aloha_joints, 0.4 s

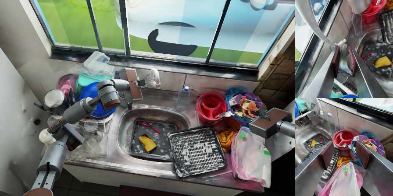R joints -36 24 58 -116 85 68 3, 538 -357 321, 58 49 -65, 64 -77 -1, 41. L joints -142 -78 139 -106 -37 83 11, 642 148 303, 54 -46 -71, -84 -37 -40, 16. Camera -7 43 1299, 50 7 -86, 14 -99 0
[-2.486, -1.353, 2.422, -1.845, -0.641, 1.456, 0.193, 0.19, -0.634, 0.425, 1.008, -2.030, 1.492, 1.181, 0.045, 0.49]

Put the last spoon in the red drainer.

[-2.435, -1.462, 2.542, -1.969, -0.521, 1.463, 0.084, 0.01, -0.634, 0.425, 1.008, -2.030, 1.492, 1.181, 0.045, 0.50]
